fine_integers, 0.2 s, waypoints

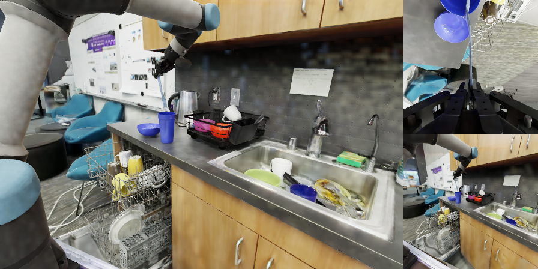R 701 139 1027, 9 71 -70, -99 14 2, 3. Camera -139 -396 1021, 90 32 -28, 35 -94 4
70113,13861,102658,-15989,18660,7003,279

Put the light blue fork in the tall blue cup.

71904,13524,102637,-15375,18819,7065,32
